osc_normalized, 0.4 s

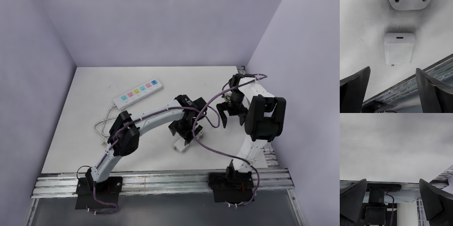R 267 -349 76, -22 -3 -97, 12 -99 0, 87. L 195 -77 77, -2 -10 -99, -71 -70 9, 77. Camera -123 -1 857, 51 -3 -86, -3 -100 2

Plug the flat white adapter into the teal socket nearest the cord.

[0.000, 0.000, 0.000, 0.000, 0.000, 0.000, -1.00, -0.031, -0.043, -0.041, 0.084, 0.003, -0.040, -0.76]
